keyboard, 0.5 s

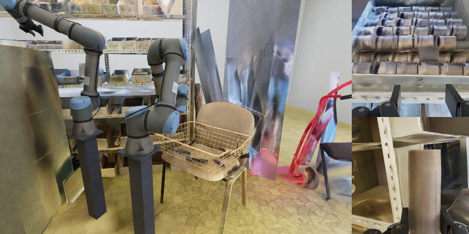R 20 346 1544, -11 49 87, 3 -87 50, 33. L -1005 -179 1476, -12 47 88, 99 0 13, 50. Camera 647, 0 29 96, 100 0 0

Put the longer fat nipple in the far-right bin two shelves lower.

R> a9 r7 w47 i7 q2 l2 x33 L> x1
